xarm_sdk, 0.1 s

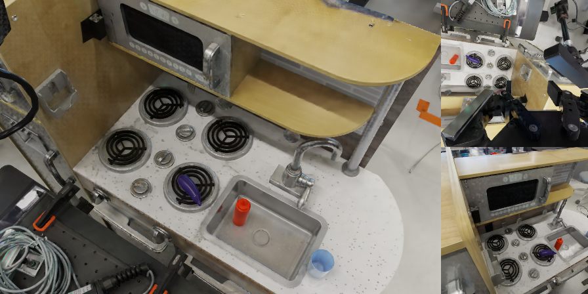R 339 109 591, 10 27 -96, -24 94 24, 59. Camera 215 -306 897, 44 30 -84, 56 -83 0
arm.set_servo_cartesian([339.1, 109.1, 591.1, 165.8, 9.4, -167.7])
arm.set_gripper_position(569)

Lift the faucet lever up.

arm.set_servo_cartesian([358.2, 79.4, 565.5, 167.6, 11.8, -165.4])
arm.set_gripper_position(469)
